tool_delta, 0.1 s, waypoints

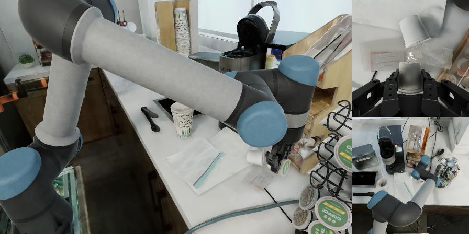R 254 438 481, 4 99 11, 75 -11 65, 33. Camera 488, -4 48 87, 100 8 0

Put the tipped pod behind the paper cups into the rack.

R494494501498498539467
